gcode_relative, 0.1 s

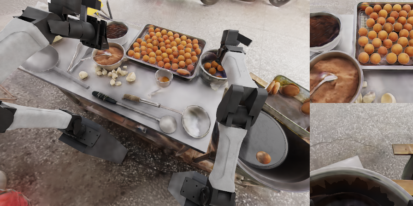R 628 -210 353, 71 -32 -63, -39 -92 2, 34. L 330 312 524, 74 2 -67, 3 -100 -1, 42. Camera -13 -90 946, 41 19 -89, 42 -91 0

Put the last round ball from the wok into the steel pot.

T1 G91 G1 X-0.1 Y-0.4 Z-0.3 A0.0 B0.0 C0.0 S32.8
T2 G91 G1 X0.0 Y0.0 Z0.0 A0.0 B0.0 C0.0 S41.7
